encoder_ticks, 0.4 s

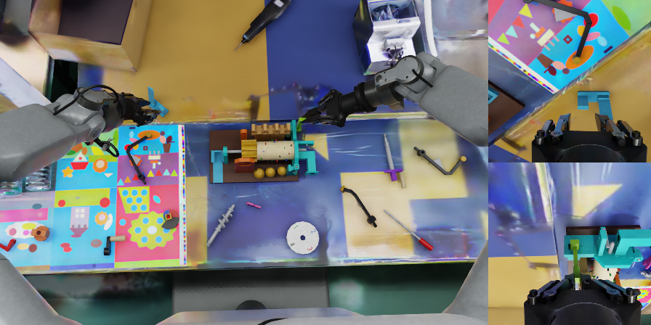R joints 24 50 -104 62 -114 -18 48, 522 -140 118, 0 71 -71, -100 0 1, 9. L joints 147 45 -66 -79 89 -7 -10, 576 251 97, 38 -34 -86, 67 75 0, 40. Camera 136 23 1135, 26 -1 -96, -3 -100 0
2318,2614,869,2749,749,1846,2597,9,3725,2564,1294,1147,3065,1966,1937,40

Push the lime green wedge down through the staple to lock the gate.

2291,2632,869,2719,754,1829,2595,0,3725,2564,1294,1147,3065,1966,1937,40
